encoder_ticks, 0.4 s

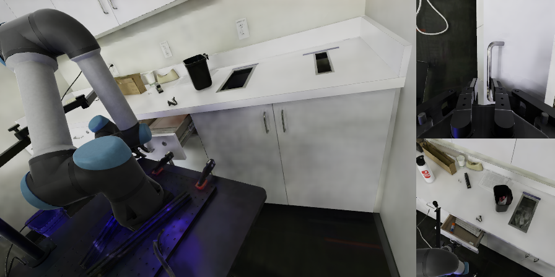R joints -138 -51 142 -205 -101 -63, 273 368 -118, 42 13 -90, 88 19 44, 24. Camera -154 -511 371, 62 60 -51, 52 -80 -30
483,1463,3666,-280,899,1333,24

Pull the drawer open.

502,1461,3691,-298,893,1350,23
